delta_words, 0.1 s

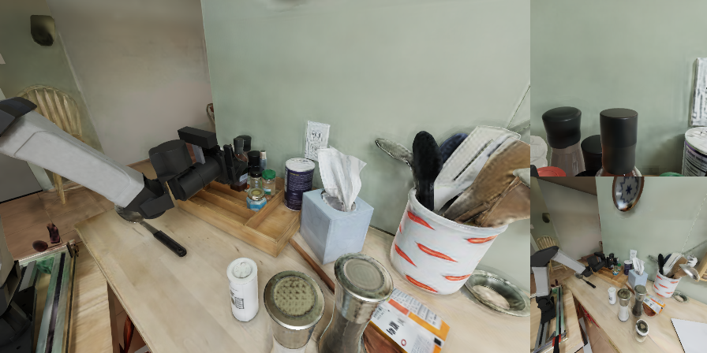R -77 261 545, 55 -13 83, 83 0 -55, 36. Camera 414, 0 48 88, 100 1 0

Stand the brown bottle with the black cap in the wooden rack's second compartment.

R down 3 tipaway 0 close 36
